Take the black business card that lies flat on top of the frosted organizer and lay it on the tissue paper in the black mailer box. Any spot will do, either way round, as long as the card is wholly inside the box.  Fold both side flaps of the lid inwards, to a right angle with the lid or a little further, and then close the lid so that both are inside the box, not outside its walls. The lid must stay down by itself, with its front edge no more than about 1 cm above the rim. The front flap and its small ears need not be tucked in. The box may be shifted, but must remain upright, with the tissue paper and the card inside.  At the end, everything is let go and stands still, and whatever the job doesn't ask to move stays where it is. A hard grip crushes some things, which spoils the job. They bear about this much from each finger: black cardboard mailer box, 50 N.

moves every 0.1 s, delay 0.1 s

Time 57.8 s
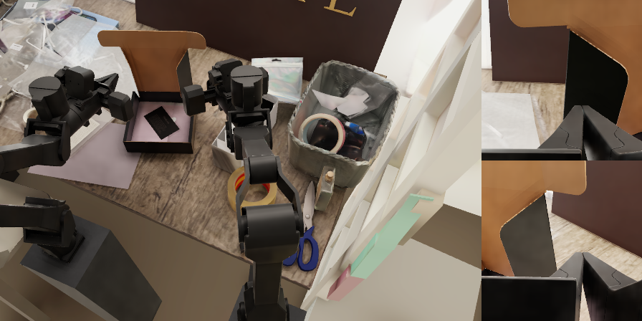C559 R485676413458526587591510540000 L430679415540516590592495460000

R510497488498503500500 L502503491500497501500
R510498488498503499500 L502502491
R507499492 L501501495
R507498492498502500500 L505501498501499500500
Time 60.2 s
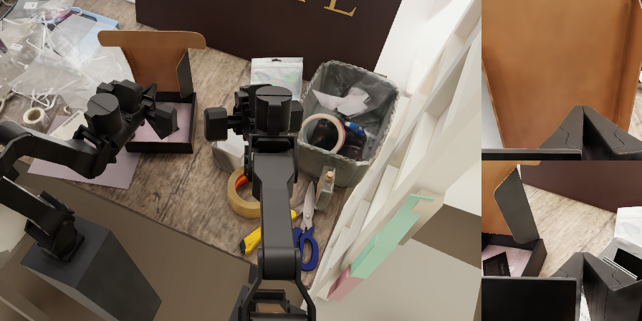C559 R502669386475543586597514521000 L452684413534515593594503466000

R509497487497503499500 L506501508501497500500
R509496488498503500500 L506501508501497501500
R507497492 L504499506
R504500496 L505499505
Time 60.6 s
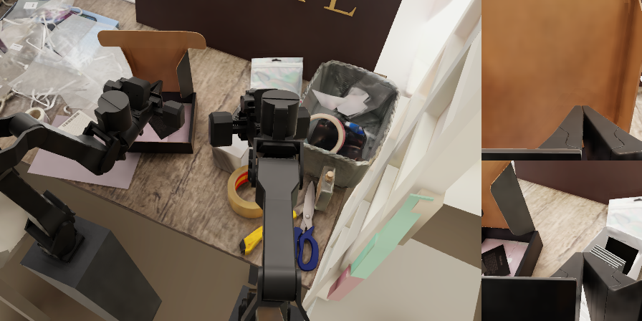C559 R505667381477546586597515518000 L454685416531514594595504468000

R502500499 L507501505
L509500505
L508500505
L507500505
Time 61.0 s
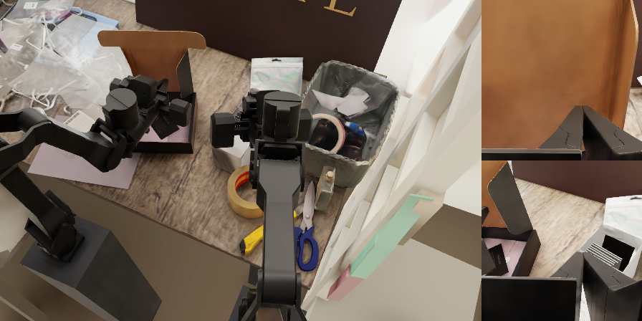C559 R506668380478547586597515517000 L458685417531515594595505468000

L506500504501499501500
L503500504
L503499502
L503499502
